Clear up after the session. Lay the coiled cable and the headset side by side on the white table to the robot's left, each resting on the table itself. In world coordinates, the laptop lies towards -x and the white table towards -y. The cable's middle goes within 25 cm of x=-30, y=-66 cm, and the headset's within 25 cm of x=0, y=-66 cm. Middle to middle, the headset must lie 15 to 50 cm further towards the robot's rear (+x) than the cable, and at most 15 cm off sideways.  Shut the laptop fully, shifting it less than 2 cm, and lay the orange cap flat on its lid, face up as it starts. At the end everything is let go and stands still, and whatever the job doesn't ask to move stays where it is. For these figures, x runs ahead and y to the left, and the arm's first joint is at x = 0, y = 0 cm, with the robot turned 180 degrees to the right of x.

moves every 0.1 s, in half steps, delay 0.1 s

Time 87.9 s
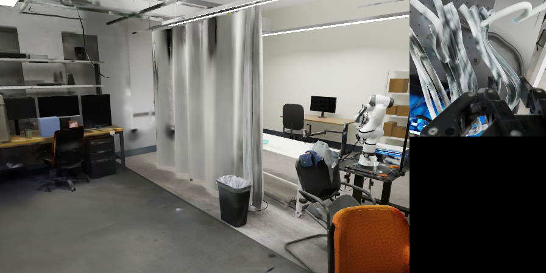C513 R950695999490598484419501559033e936566948

R503502503501502499490e499500501
R510498515500506494490e495498514
R521494533500510489490e489498531
R531488560500514483490e481496554
R539486587499518477490e474498583
R542488615498522470490e469500611
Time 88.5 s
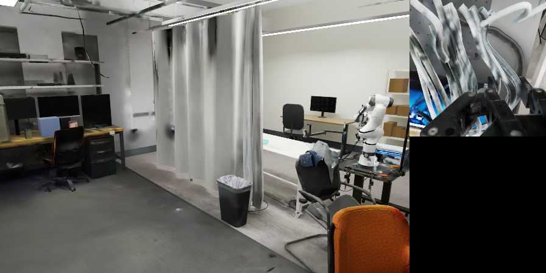C513 R953692999495599486424505565033e934566952

R538494636498524468490e466506637
R529504658498526465490e465516658
R514520674499528466490e466530675
R496538687502530469490e472544686
R473558696505532474490e477560691
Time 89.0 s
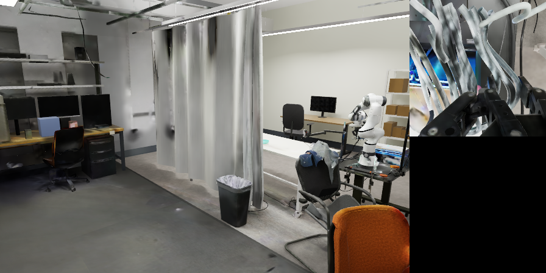C513 R956688999512599489437516576033e929567969

R452576703507534479490e483578694
R430596704510536487490e490596693
R410612702511538494490e499614690
R394626695513540501490e507628678
R383634684514544508490e515642667
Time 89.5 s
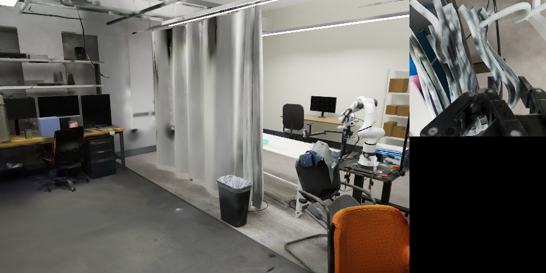C513 R943698999522597493458516589033e926578997

R378638671515548517490e520652652
R378636657513552524490e524660637
R384630644512556528490e530664620
R394620631511560532490e531666604
R408612617509562534490e530664587
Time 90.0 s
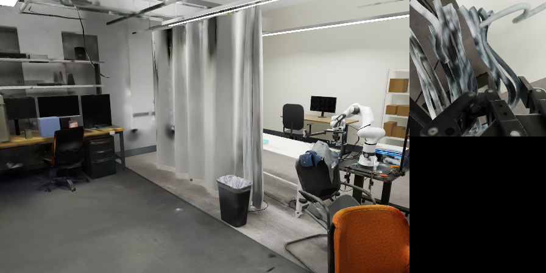C513 R918718999510600500491501600033e929602999

R425602605506562537490e529660571
R441592590505560535490e525652557
R455584579501556534490e522642546
R468576566501552531490e516630535
R474568553498544528490e511614527
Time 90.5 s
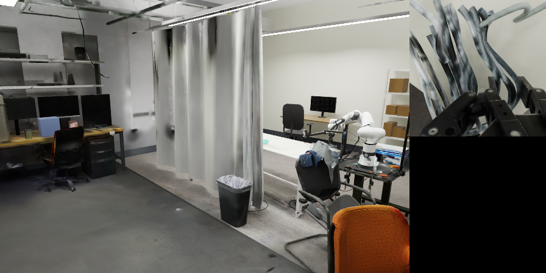C513 R909728999494600505526496597033e934621999

R478560540498536523490e506596520
R478550526498524517490e500574514
R478542515497514514490e496554510
R476534505496506510490
R475530501497502509490
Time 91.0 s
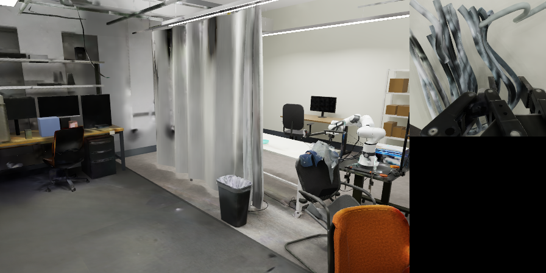C513 R910733999486599508544499590033e936632999

R473528496496502507490
R472530495496500507490
R474528495497500506490
R482520499
R489510500
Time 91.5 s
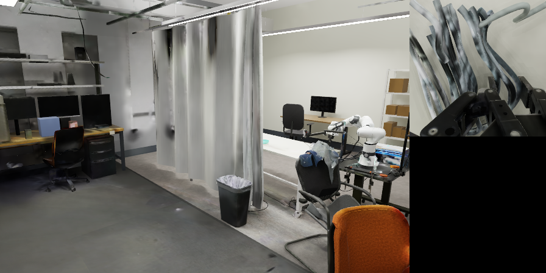C513 R907737999484598507545501589033e935635999

R496502502
hold
hold
hold
R503512500
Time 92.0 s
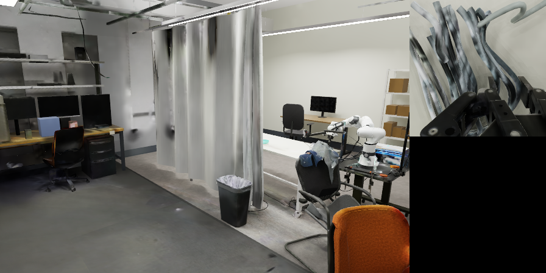C513 R906737999483598507545502589033e935636999

R503522500
R503528500
R504534501
R506534503
R507530501
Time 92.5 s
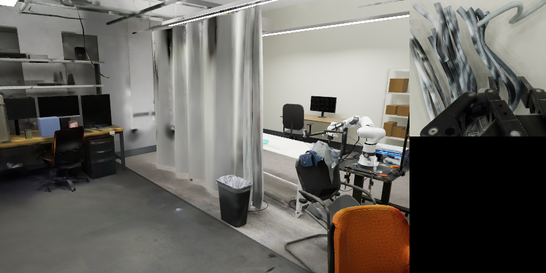C513 R905739999482598506545502589033e935637999

R507526501501498499514
R509520503501498499514
R509516503503498497514
R509512503503500497508
R507508504
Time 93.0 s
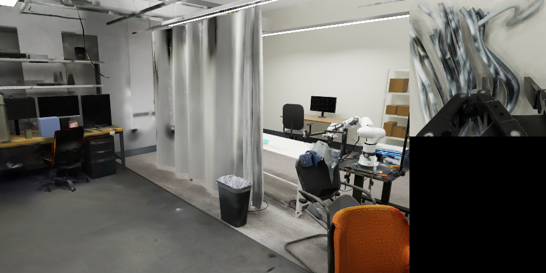C513 R906741999482598506545503589047e934639999

R504504504
hold
hold
hold
hold
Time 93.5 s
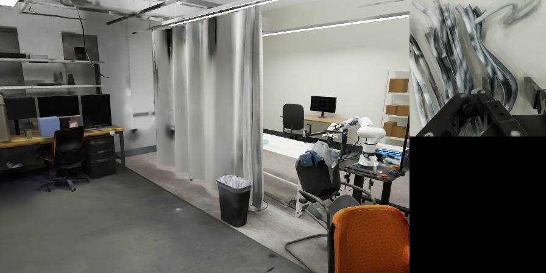C513 R906742999483598507545501590047e934639999

hold
R506470497
R511442494
R515406484500500500508
R519378468497500500508
R508358436496484499515
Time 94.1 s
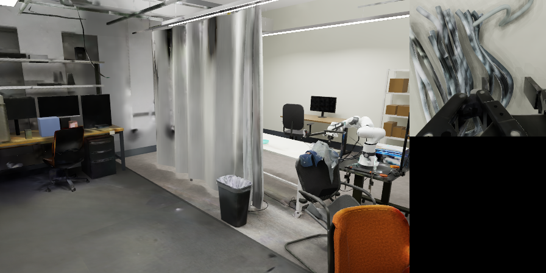C513 R908734999484598510544498590055e935633999

R498348404494468494508
R481342369494442489511e525306422
R474340345495422482500e512298404
R469338330497410477508
R472340321497406475500
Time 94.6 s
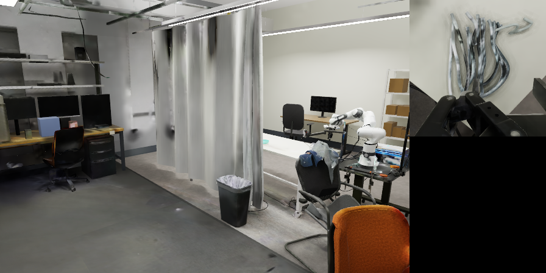C513 R903705999485598509511493599068e938608999

R477344318495404473508
R483348318497404472500e458334350
R485352322498404473508e441348339
R485352325499404472500
R490352328501404470508
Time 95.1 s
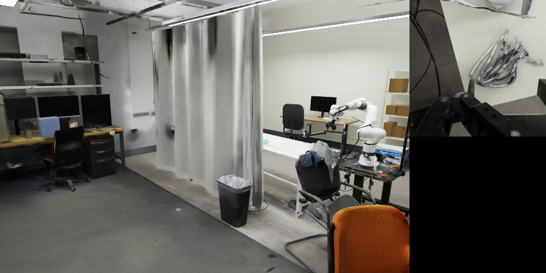C513 R895677999492599506456491589079e934585999

R492354332502406469500
R499382350501420473505
R507410368499434475500
R518456403497460480500
R523490433495478485500
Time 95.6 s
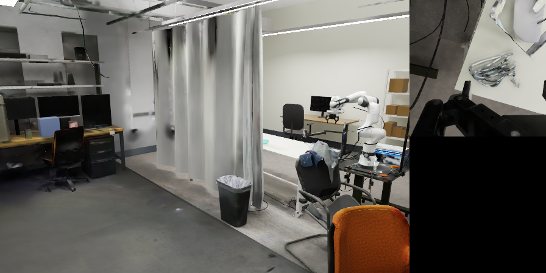C513 R889648999501599510414495552086e922569979

R524512454494490489500
R522520466493496493500
R518520473493498496500
R514516474493498496500
R509510479496500496500
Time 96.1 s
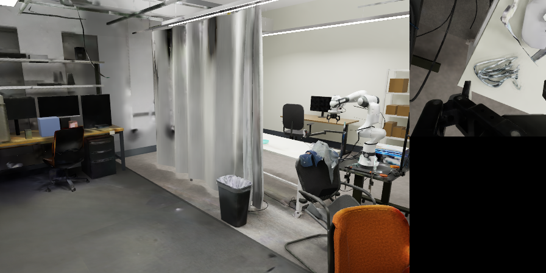C513 R891649999503599510412498548086e919568973

R505504483
R501498487
R501496493
R500496497
hold
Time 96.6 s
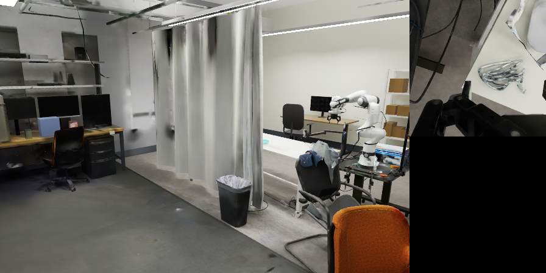C513 R891650999505600508412501548086e918567972

hold
hold
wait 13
R477488478497482500500
R455478452496466502500
R420460407493440499500
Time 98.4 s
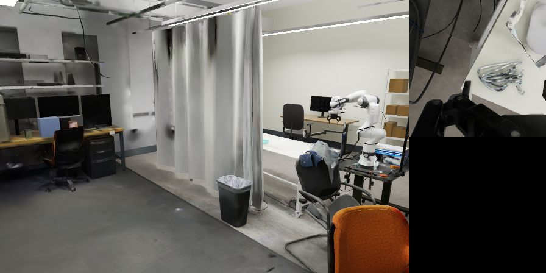C513 R890650999504600507411500545086e917567970

R401444369493422496500
R392438341493412493500e455492371
R394438327494408492500e466496365
R400448321494408494500
R405460321494410497500
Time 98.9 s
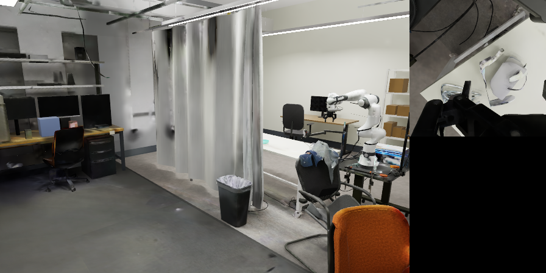C513 R863639999500600500401500488086e911566955

R414474321499418499500
R420484324501426499500
R425494321504430498500
R428500321506434497500
R431504321506436497500e539524393
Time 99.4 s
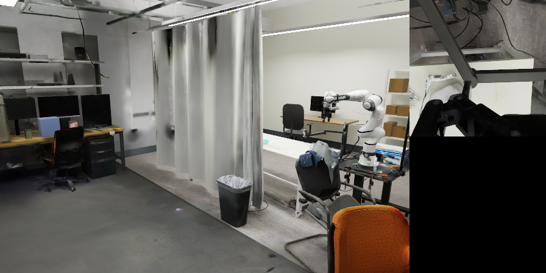C513 R840635999500600497420498440086e911568936

R432508322507436498500e546522408
R438510319506434500500
R444512319504432498500
R456514317504436498500
R465518317506440500500
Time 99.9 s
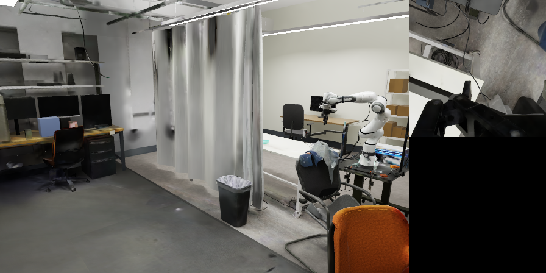C513 R825636997501600498450499414086e918571923

R480520315506442500500
R493522316506440500500e574526452
R502520344506448500500e568522463
R507518371504456501500
R510514432504474501500
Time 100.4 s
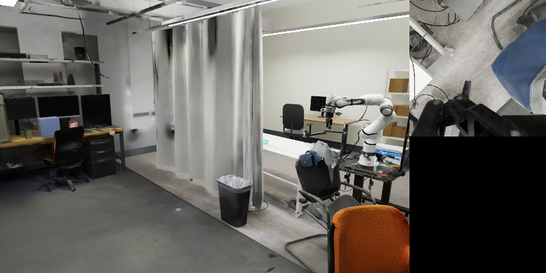C513 R818638959502600499487499401086e929574915

R509510479504488501500
R507508510
R506506520
R505506518
R505504518
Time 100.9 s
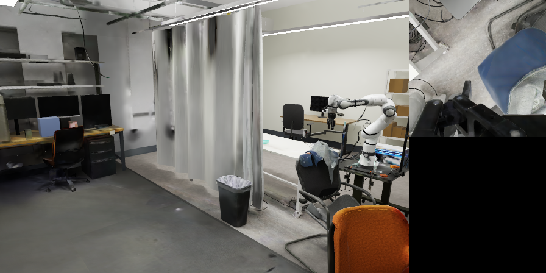C513 R819639952502600500496500400086e932575914

R503502517
R502500513
R500498506
R500498503
hold
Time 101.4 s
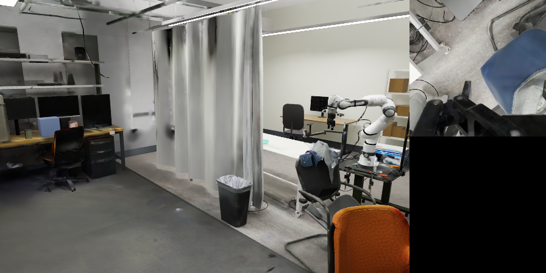C513 R819640953502600501495501400086e932576913

hold
R498502496e502498504
R498508484497496500500e506496508
R501516467497490500500e513494515
R503528445497484497500e523490522
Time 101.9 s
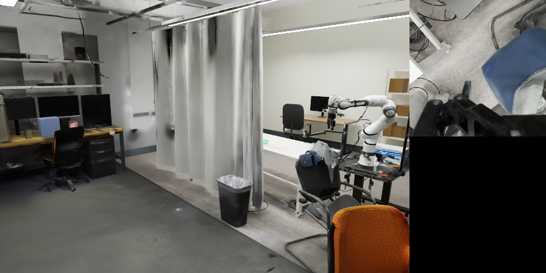C513 R820640953501600501496501400086e934576913

R508538422497478497500e532488530
R513548402497472497500e536484540
R520558386497466494500e541482550
R530566373497462494500e540480560
R541574365498458493500e537476568
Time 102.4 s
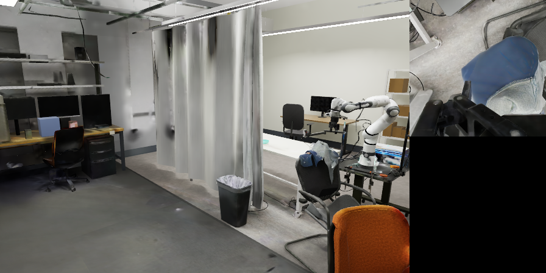C513 R822648935502600501515500401086e941575917

R555582359500454492500e533476576
R572588355501452490500e527474581
R587594354504448490500e520474586
R604600356504446490500e512474589
R623604360507444490500e502474588
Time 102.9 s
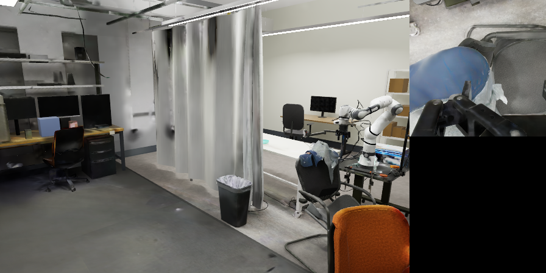C513 R836664906505600501547499412086e949573928

R638606370507442490500e492476586
R653608383510440490500e485476582
R665608397511438491500e475478576
R672608415513438493500e466478570
R678604435511438494500e462480563
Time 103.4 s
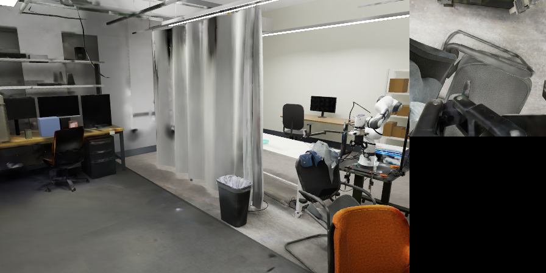C513 R865683882508599507578499437086e951570942

R679602455513438495500e457482553
R676598475513440495500e456484543
R670592493513442498500e454486534
R660586509513444498500e453486527
R648578522511446500500e455488518
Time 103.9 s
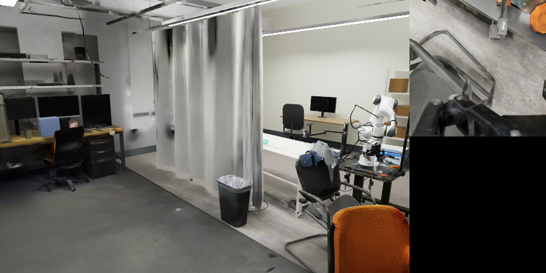C513 R899700876505599515596499472086e947568951

R634572531513448501500e458490509
R618564538513454501500e459490502
R603558540510458501500e462492497
R587550539510464501500e466492492
R570542537509470503500e471494489
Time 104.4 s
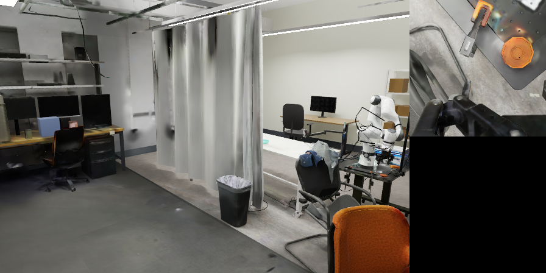C513 R921711883499598520600500502086e943567955

R552532530507476501500e476494488
R536524520506484503500e480496486
R521516512504492501500e483496486
R514510508504496501500
R511508505
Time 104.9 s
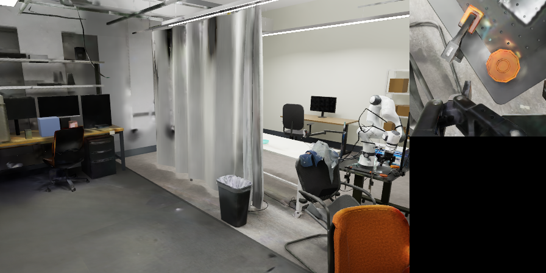C513 R926714886497598521599500512086e941567956

R510508504
R510508504
R510508504
R511506503
R508504500
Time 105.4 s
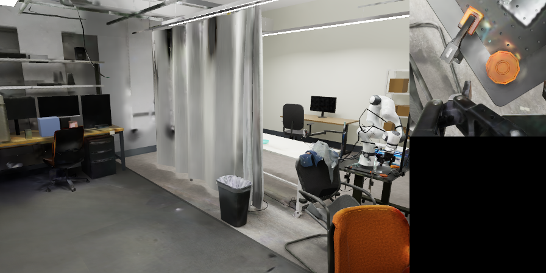C513 R927715887496597522599501513086e940566955

R506502497
R503498494
R501498496
R501496496
hold
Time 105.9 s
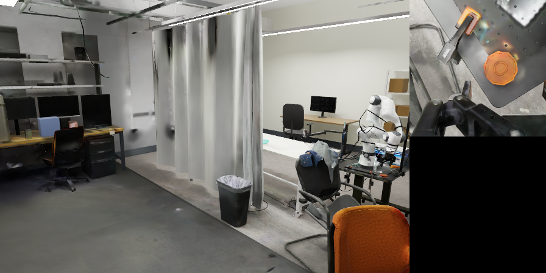C513 R928716887496597523599501513086e939566954

hold
hold
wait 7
R503530506500488500500
R507562507500478500500
R510594510500470500500
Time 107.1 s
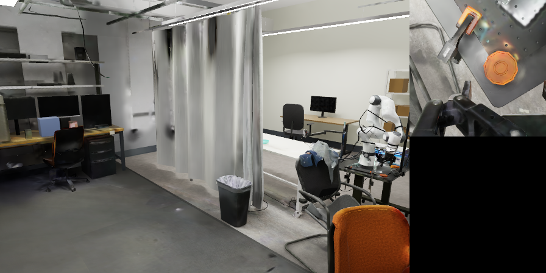C513 R927717887494597523599502517086e936566949

R514616514500468497500
R520614517501480493500
R527604515501490487500
R531582511501500484500
R530562504500502486500
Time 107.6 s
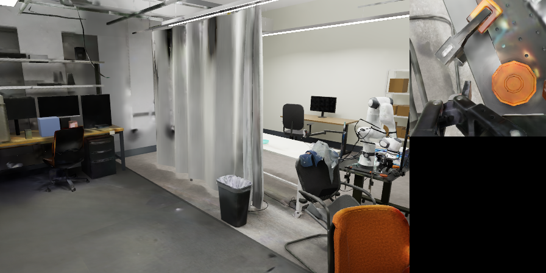C513 R926734890487596523595506531086e923568931

R527538495498502487500
R525522494497502492500
R524512492496500493460
R521506492497498494460
R520504494497498494460
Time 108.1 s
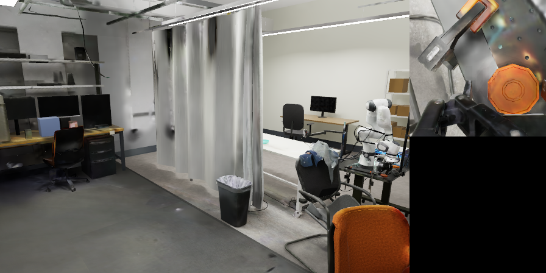C513 R926738891490597524595502530079e915572922

R520504494497498494467
R517504497497500494477
R516504498498500496481
R513504501498500496481
R511504503498500496481
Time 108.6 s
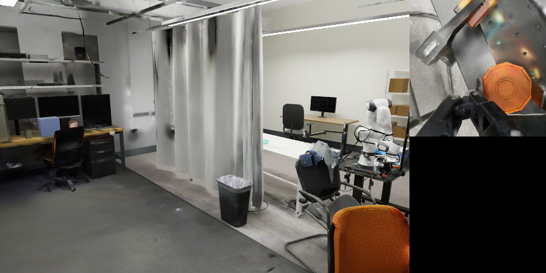C513 R927738890491597523595502530060e915572922

R511504503
R511504503
R509504505
R507504504
R507504504
R507504504
R507504504
R506504506
R506504506
R506504506
R506504506
R506504506
R504468504
R501432501
